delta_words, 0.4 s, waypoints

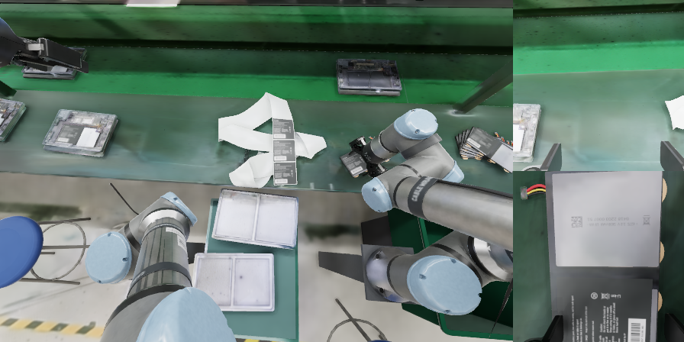R 354 748 291, -3 100 6, 44 7 -89, 88. L -403 322 348, 3 88 48, 100 1 -9, 87. Camera 753, -3 94 34, 100 4 0

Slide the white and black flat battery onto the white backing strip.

R left 7 away 16 cw 3
